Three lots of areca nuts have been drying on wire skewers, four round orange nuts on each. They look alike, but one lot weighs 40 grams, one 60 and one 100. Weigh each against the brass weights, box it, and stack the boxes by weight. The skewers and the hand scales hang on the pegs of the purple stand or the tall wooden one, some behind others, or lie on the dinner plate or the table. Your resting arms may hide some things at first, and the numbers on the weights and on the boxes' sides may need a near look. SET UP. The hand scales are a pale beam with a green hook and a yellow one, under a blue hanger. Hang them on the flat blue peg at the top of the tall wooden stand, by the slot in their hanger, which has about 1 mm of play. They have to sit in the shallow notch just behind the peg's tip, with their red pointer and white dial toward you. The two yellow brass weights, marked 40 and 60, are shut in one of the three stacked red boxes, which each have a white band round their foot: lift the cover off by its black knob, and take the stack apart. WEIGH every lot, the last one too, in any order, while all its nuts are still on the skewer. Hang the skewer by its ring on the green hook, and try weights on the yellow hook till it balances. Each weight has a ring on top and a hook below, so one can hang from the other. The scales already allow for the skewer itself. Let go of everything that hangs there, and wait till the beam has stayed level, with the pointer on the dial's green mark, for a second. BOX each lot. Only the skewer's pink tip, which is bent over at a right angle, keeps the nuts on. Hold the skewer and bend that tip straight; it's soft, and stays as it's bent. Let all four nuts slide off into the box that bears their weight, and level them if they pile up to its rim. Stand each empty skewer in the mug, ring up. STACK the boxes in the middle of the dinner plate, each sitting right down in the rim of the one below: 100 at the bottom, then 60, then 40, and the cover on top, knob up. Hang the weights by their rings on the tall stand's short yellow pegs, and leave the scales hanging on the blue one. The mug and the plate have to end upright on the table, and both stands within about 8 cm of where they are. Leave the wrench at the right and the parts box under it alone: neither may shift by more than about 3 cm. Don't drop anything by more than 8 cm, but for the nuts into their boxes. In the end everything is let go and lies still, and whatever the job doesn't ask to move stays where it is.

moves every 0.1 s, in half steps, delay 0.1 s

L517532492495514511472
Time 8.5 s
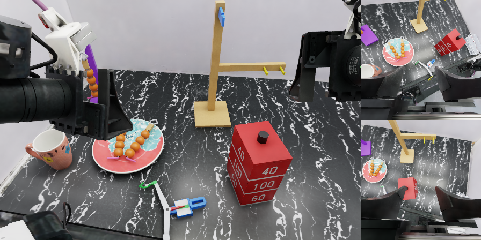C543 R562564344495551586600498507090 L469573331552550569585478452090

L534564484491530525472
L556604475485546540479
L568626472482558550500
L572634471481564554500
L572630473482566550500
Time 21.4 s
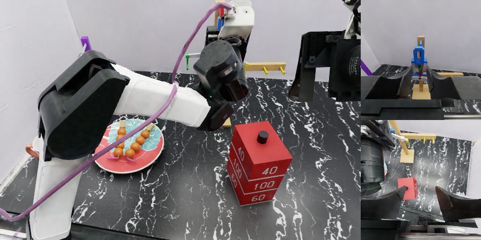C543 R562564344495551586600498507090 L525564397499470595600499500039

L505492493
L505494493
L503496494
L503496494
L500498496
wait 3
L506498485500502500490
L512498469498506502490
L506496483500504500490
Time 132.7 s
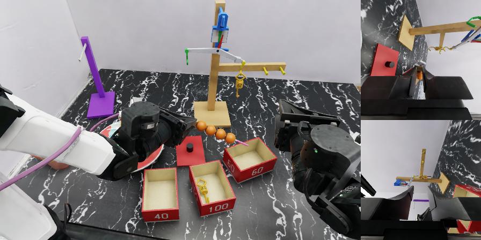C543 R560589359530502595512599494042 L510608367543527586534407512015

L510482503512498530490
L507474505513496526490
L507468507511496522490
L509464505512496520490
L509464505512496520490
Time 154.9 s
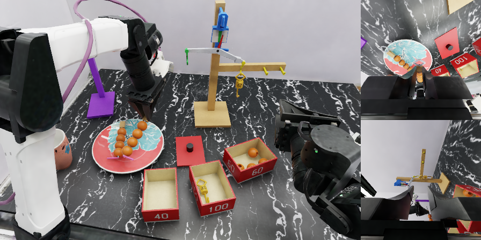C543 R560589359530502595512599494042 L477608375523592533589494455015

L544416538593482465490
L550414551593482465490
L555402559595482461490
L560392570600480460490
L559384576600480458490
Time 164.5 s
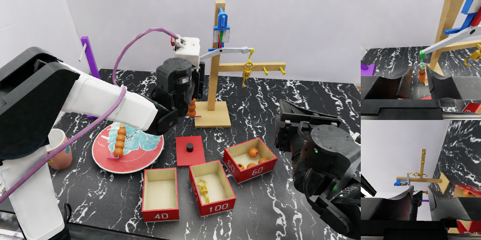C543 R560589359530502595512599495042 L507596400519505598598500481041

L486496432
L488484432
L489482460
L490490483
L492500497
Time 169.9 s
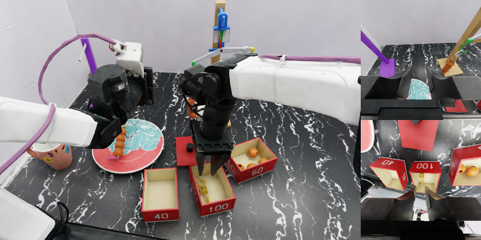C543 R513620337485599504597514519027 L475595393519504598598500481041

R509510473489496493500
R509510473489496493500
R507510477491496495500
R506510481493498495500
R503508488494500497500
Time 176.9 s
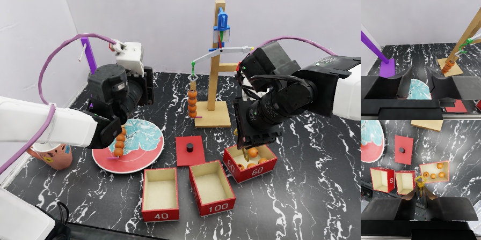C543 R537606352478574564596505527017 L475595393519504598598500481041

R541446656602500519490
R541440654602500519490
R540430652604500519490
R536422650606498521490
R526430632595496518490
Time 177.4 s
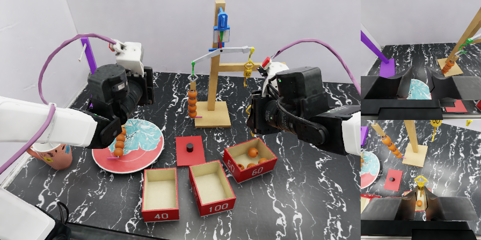C543 R547607376477537590597501524017 L475595393519504598598500481041

R519436611583494514490
R505438589565494510490
R493438570549494508490
R491438543538494505490
R494438532530494504490
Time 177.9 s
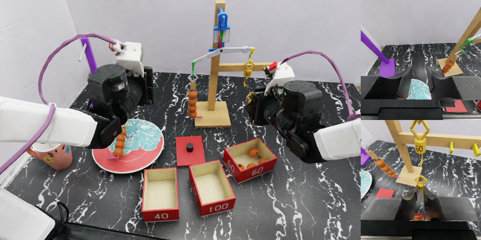C543 R548608388475516595597500525017 L475595393519504598598500481041

R499438522528496503490
R500442520524496503490
R502448518522498503490
R504454517518498500490
R504460515516500500490
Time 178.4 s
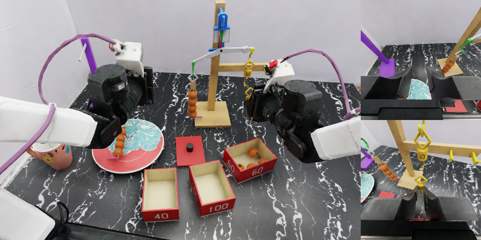C543 R548603390473509596596500527017 L475595393519504598598500481041

R503472510512500499490
R500486504506500501490
R500496502
hold
R500504500
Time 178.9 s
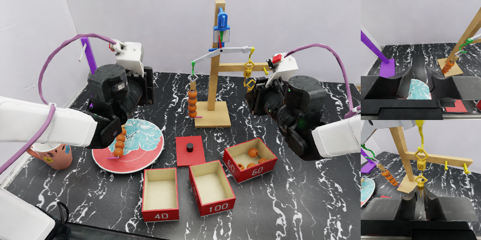C543 R548600391473504596596499527017 L475595393519504598598500481041

R500506498
R500506498
R500506498
R500506498
R500506498
R500506498
R500506498
R499510506
R497514512
R494516517496500500490
R493516521
R494506515
R497502510
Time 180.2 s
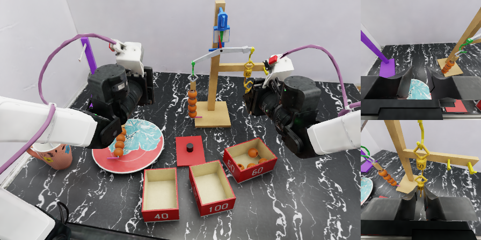C543 R547603394473506596596499527017 L475595393519504598598500481041

hold
R498496502
R498496502
hold
hold
hold
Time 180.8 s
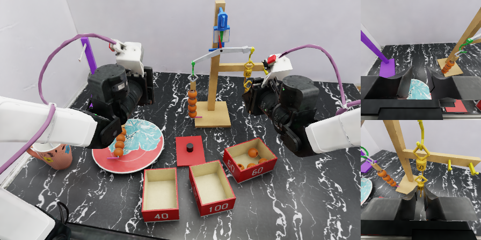C543 R547603395473506596596499527017 L475595393519504598598500481041

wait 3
R496502503500498500490
R493504507
R493506509
R493508509498496500490
R495506507
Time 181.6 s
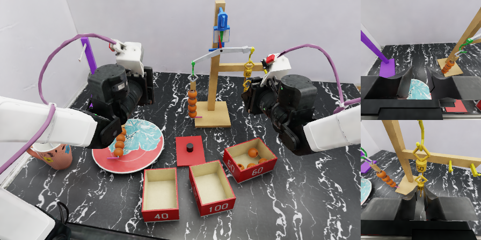C543 R546604396473506596596499527017 L475595393519504598598500481041

R493504507
R497510510
R499516510496500500490
R501520512
R503518512
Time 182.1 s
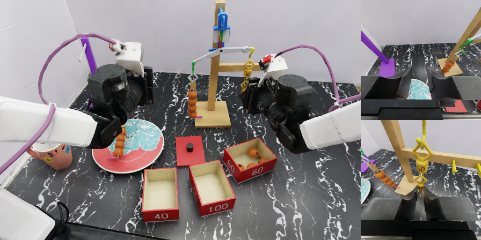C543 R545606398472508596596499528017 L475595393519504598598500481041

R501518508498512498490
R500518502498524498490
R496518501500530498490
R494520503502532498490
R495524507502530498490
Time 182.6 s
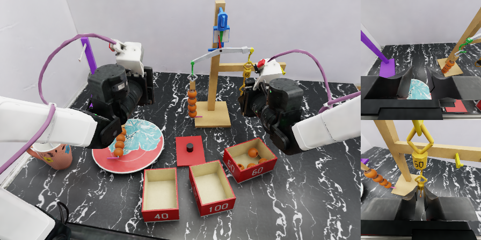C543 R544610399481510598598497519017 L475595393519504598598500481041

R503526508504532499490
R509514507504526500490
R510502503504518502490
R510492501504512502490
R510488501506508503490
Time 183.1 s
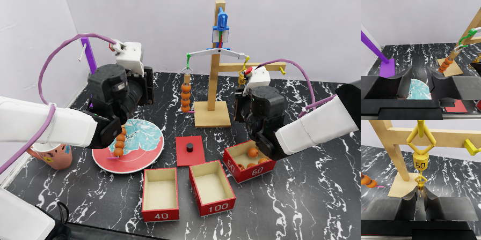C543 R544615400493511599600495508017 L475595393519504598598500481041

R506490501506506503490
R504490499
R502494498
hold
hold
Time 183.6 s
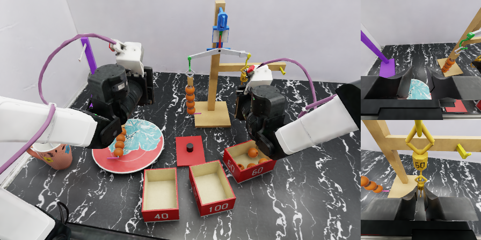C543 R545613401495508600600496505017 L475595393519504598598500481041

R499504496
R499506496
R500506496
R500506496
R500506496
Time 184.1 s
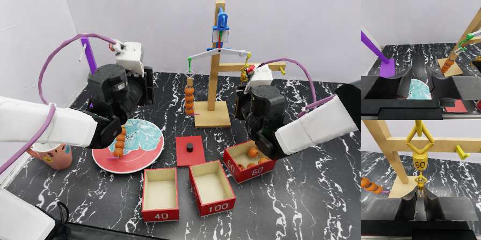C543 R545613401495508600600497505017 L475595393519504598598500481041

R500506496
R500506496
R500506496
R500506498
hold
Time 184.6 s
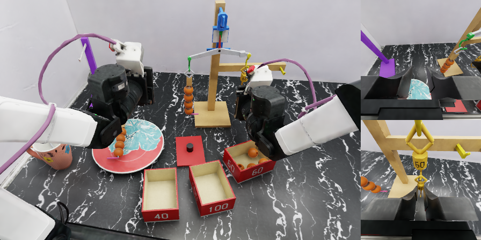C543 R545613400495508600600496505017 L475595393519504598598500481041

hold
hold
hold
hold
hold
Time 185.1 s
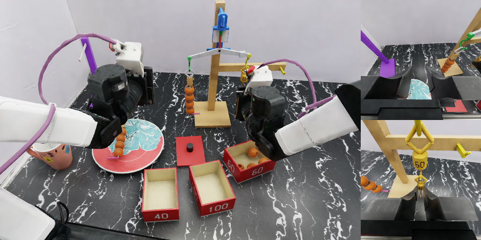C543 R545613400495508600600496505017 L475595393519504598598500481041

hold
hold
hold
hold
hold
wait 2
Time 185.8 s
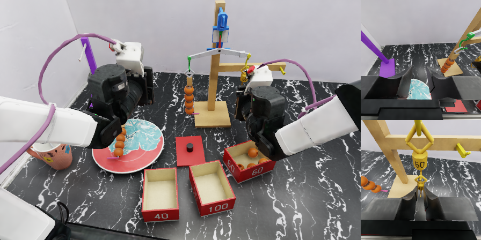C543 R545613400495508600600496505017 L475595393518504598598500482041

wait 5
R500500500498500500527 L531500494498496500500
R500500500498500500527 L564500488494492499500
R501498474498500500525 L601500482492484499500
R503494446 L622500477490480499500
R505492430 L612504477488472499500
R503468430506500503500 L597508478488466499500
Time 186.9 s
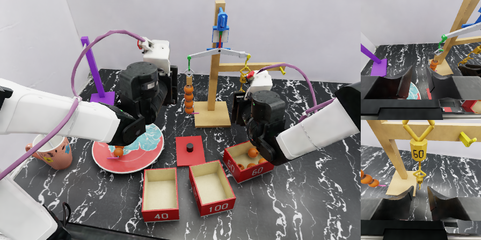C543 R545619392494515599600494507043 L498593390515508599599500485041

R503450462511502505500 L569510482490468499500
R504452484513504506500 L548512484490470499500
R506460499511504505500 L515514490492478499500
R506470501509504505500 L497512496494482499500
R506470499510504503500 L491510495496488500500
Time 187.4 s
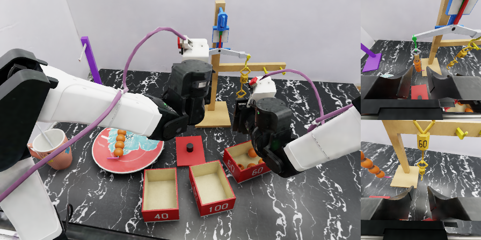C543 R545616389493513599600495508043 L507594388504511599600499496041

R506470499510504503500 L495510495498494500500
R504472499508504503500 L499506496
R502476500506504503500 L500506496
R500484502 L500506496
R498496500 L500506498
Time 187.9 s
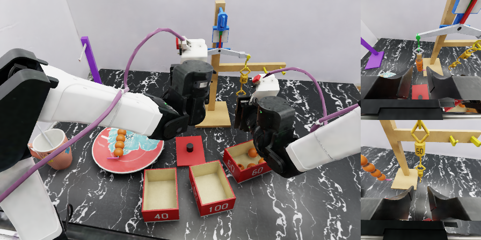C543 R546612389495509599600496505043 L506594388501511599600498499041

L500506498
R498504502 L500504498
R498504502 L500504498
R500504502
hold
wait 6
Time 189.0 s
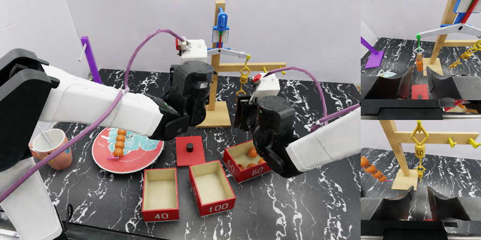C543 R546612388495509599600496505043 L506594388501511599600498499041

hold
hold
hold
hold
hold
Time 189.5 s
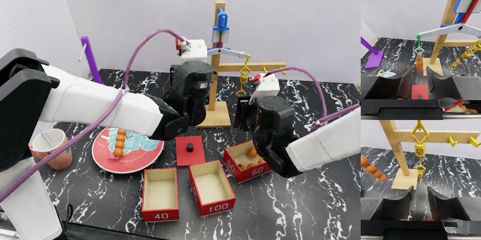C543 R545612388495509599600496505043 L506594388501511599600498499041

hold
hold
hold
L497504522498496502500
L497506544498492502500
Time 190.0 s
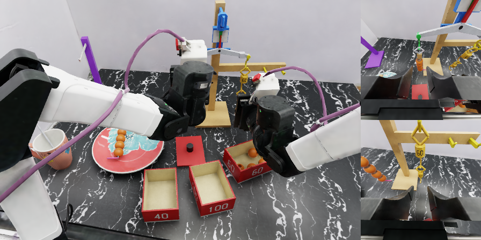C543 R545612389495509599600496505043 L506595388501512599600499499041

L497506556498492502500
L498496562500494498500
L497482560503496494500
L501476557505500493500
L507474543505502493500
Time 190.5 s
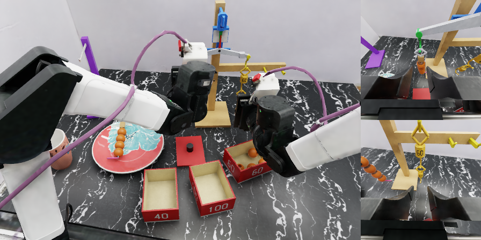C543 R545612389495509599600496505043 L505599395496514599600501503041

L506476531505502495500
L507474521505502495500
L508470517505502495500
L506470517505502495500
L506470517505500495500
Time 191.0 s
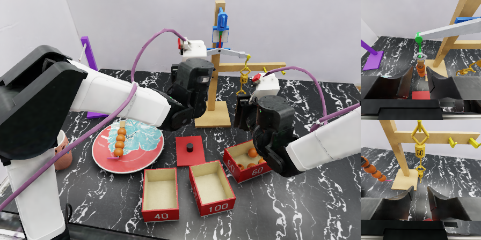C543 R545612389495509599600496505043 L506599397497515599600501503041

L504476515505500495500
L501486510
L500498504
hold
hold
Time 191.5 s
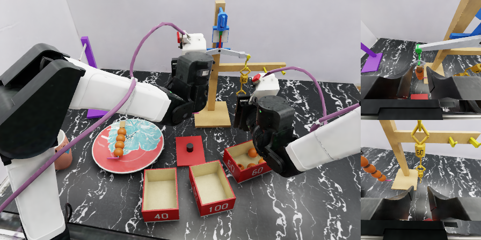C543 R545612389495509599600496505043 L506596399498513599600498503041

hold
hold
L500500500500500500460
L500500500500500500460
L500500500500500500471
L500500500500500500486
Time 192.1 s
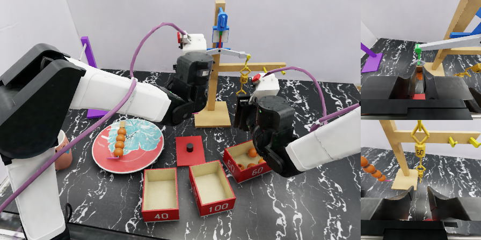C543 R545612389495509599600496505043 L506596399498513599600499502015

L500500500500500500486
L500500500500500500486
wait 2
L496486500
L494472499
L492460499
L488450499
L491448493
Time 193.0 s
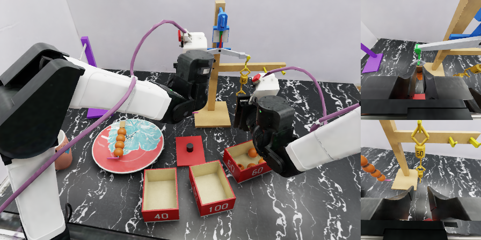C543 R545612389495509599600496505043 L506595400498514599600500502015

L494446487
L496446485
L496448485
L497450475
L498446469505502495490
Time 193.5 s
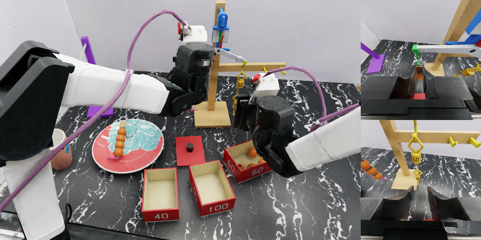C543 R545612389495509599600496505043 L505592399497515599600501502015

L498448453505502495490
L497452439507500493490
L494462447507498493490
L489476460505496495490
L485488478502494496490
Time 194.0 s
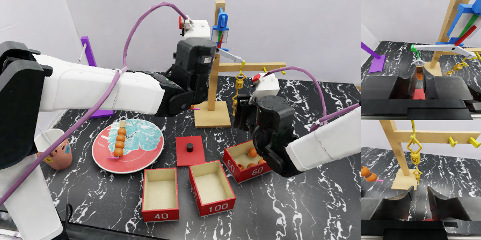C543 R545612389495509599600496505043 L508586393501514599600500499015

L482492484502494496490
L482490486502494496490
L482490486502494496490
L485486488503494494490
L491484493503496494490
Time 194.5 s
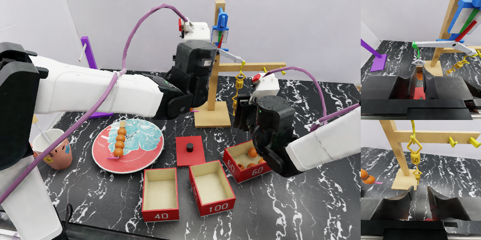C543 R545612389495509599600496505043 L506587392499514599600501501015

L497490496
hold
L502506498
L504506499
L504506499
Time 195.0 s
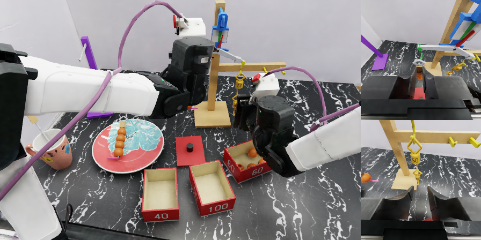C543 R545612389495509599600496505043 L505585391498513599600498503015

L504504500
L504504500
L502504500
L502504500
L502504500
L502504500
R489490491502502516500 L497506492502498484490
R478482479504504535500 L490510481504496466490
R468470466505508555500 L484512470507494444490
R459460453507512571500 L480496463513490425490
R462452445508516582500 L480480463517488409490
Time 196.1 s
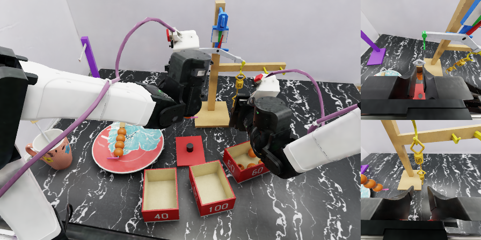C543 R540611386494508600599513505043 L502592387498516599599486504015

R467444444509518588500 L482474466520486404490
R473442444509522592500 L480476465520484402490
R475448444507522592500 L480478465518482401490
R475452444505522591500 L478480465518482399490
R477454445505522591500 L478478465518482399490
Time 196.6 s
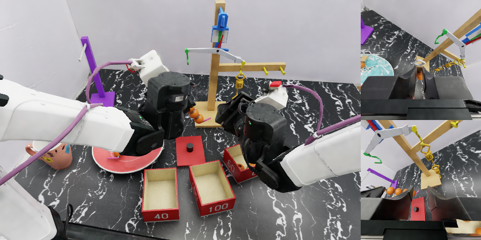C543 R528600376500501600577564499043 L499594378497510599577437509015

R481456443503522589500 L474480467518480399490
R483460443503522589500 L474480467518480399490
R485462446501522587500 L472480466518480399490
R488470448500522583500 L472482464519482398490
R495480457500522568500 L470482466516482399490
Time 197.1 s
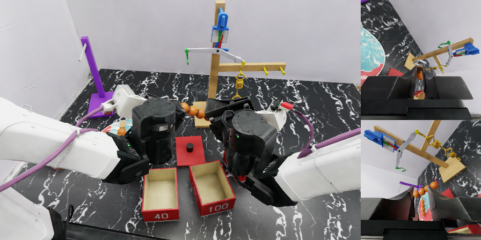C543 R519592367508500600534594497043 L495595370492507599537408510015

R502482468499520554500 L470482466516482401490
R510486481498516534500 L473478474515482413490
R515490492498512520500 L474478479513484427490
R517492496497510510500 L481480490510488449490
R515494496498506504500 L484482496508490465490
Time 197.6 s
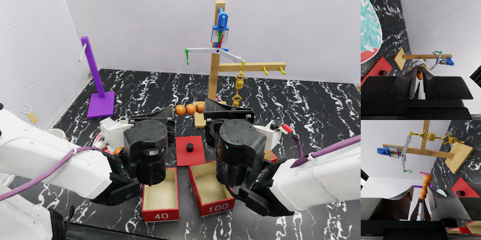C543 R519591365513502599515599496043 L492594365488506599499400506015

R513494496 L490484501507492479490
R511494495 L492486501506494485490
R509496495 L494492501503496490490
R506502497 L496494501503498492490
R502508498
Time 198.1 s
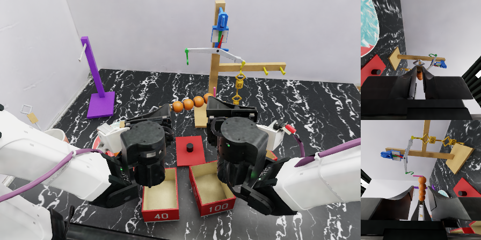C543 R520589364515502599514599495043 L491592365486505599491400504015

R500508498
R500506498
R498504498
L500504500
L500506500
